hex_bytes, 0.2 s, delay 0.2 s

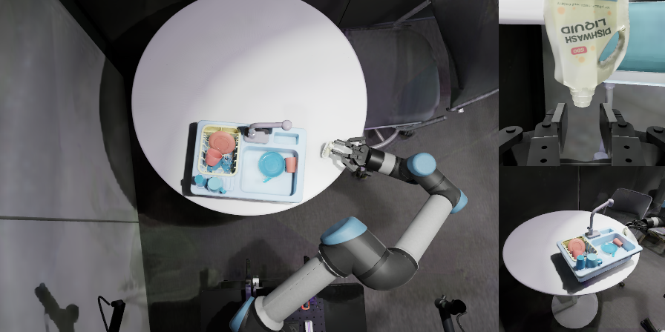R 313 1373 276, -94 0 33, -33 0 -94, 26. Camera 1475, 0 99 15, 100 0 0

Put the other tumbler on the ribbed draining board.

7B17FD7A7800800800B27
